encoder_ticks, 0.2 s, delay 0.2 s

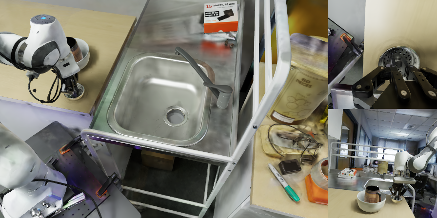R joints 11 -17 26 -160 14 143 76, 300 210 16, -2 1 -100, 79 62 -1, 18. Camera 109 -500 809, 40 40 -82, 71 -71 0
2170,1860,2344,224,2203,3679,2916,18

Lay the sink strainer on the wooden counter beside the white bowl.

2167,1858,2350,211,2197,3705,2923,0
